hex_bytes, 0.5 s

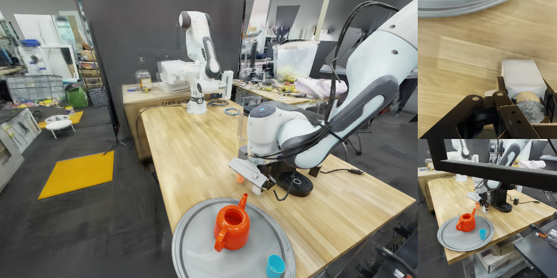R 206 497 486, 16 98 13, -63 0 78, 35. Camera 531, 0 50 87, 100 -1 0

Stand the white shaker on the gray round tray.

7BC7E17018277FF7F8FFE
